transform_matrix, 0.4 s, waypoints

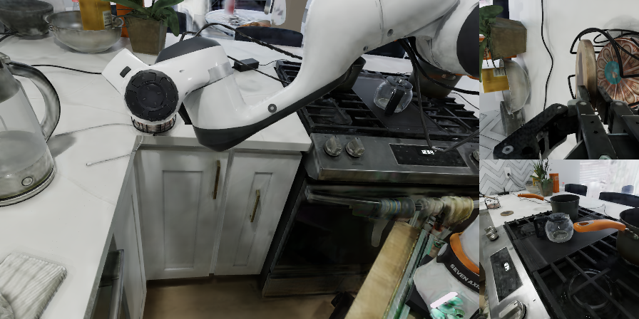R 764 264 118, 74 -50 -45, -38 24 -89, 10. Camera 209 635 461, 45 -64 -62, -74 -66 14
matrix: -0.553 -0.383 0.740 0.764 -0.833 0.239 -0.498 0.264 0.014 -0.892 -0.451 0.118; gripper: 0.010

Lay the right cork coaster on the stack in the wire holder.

matrix: -0.548 -0.351 0.759 0.769 -0.836 0.234 -0.496 0.265 -0.003 -0.907 -0.422 0.107; gripper: 0.000
